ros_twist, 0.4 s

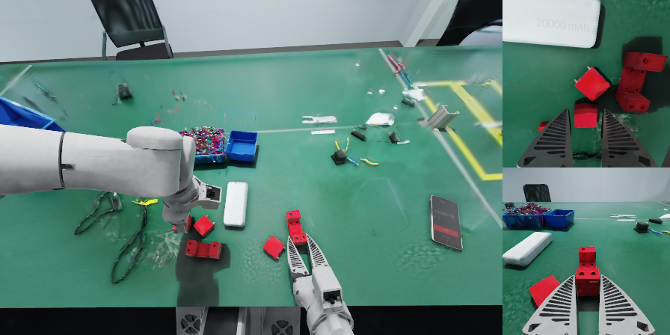R 436 -215 29, 85 14 -50, 17 -99 0, 41. L 485 121 42, -2 23 -97, -100 -5 1, 58. Camera 305 -114 630, 53 6 -85, 5 -100 -5

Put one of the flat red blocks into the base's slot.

right_twist: {linear: {x: 0.000, y: 0.000, z: 0.000}, angular: {x: 0.00, y: 0.00, z: 0.00}}
right_gripper: {position: 0.030}
left_twist: {linear: {x: -0.002, y: 0.000, z: -0.027}, angular: {x: 0.00, y: 0.00, z: 0.00}}
left_gripper: {position: 0.060}
